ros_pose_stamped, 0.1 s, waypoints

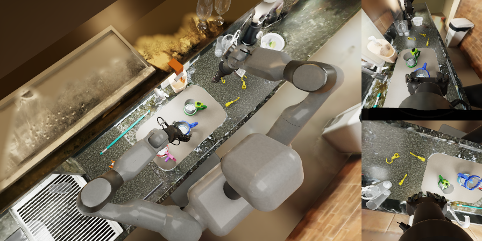R 464 -368 191, 24 9 -97, -31 95 1, 20. L 344 -73 133, 2 -64 -77, -100 -2 0, 89. Camera 132 133 1272, 23 -18 -96, -62 -79 0
right_pose: {position: {x: 0.4642, y: -0.3679, z: 0.1912}, orientation: {x: -0.157, y: 0.979, z: 0.024, w: 0.127}}
right_gripper: {position: 0.0198}
left_pose: {position: {x: 0.3438, y: -0.0728, z: 0.1328}, orientation: {x: 0.671, y: -0.659, z: 0.243, w: 0.235}}
left_gripper: {position: 0.0888}

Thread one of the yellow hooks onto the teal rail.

right_pose: {position: {x: 0.4678, y: -0.3860, z: 0.1892}, orientation: {x: -0.124, y: 0.984, z: 0.018, w: 0.125}}
right_gripper: {position: 0.0203}
left_pose: {position: {x: 0.3470, y: -0.0525, z: 0.1348}, orientation: {x: 0.671, y: -0.660, z: 0.243, w: 0.237}}
left_gripper: {position: 0.0893}
